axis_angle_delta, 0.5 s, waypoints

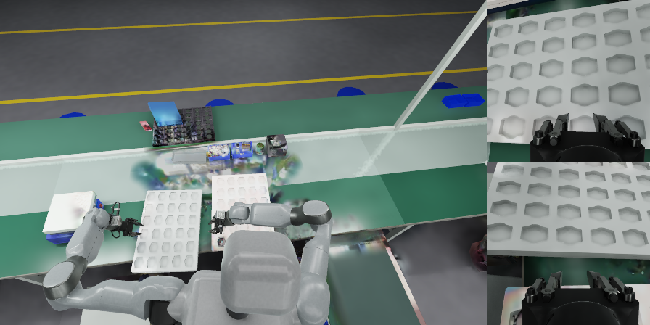R 408 177 94, 4 53 -85, 99 9 10, 41. L 373 533 95, 20 -42 -88, -98 -10 -17, 40. Camera -83 1 1450, 57 1 -82, 5 -100 3

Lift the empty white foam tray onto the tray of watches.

right position: -1.0 4.7 -2.2; rotation: 1.00 -0.04 0.09 2.5; gripper: 4.2
left position: -0.6 5.6 -2.2; rotation: 0.98 0.07 -0.19 2.1; gripper: 4.1
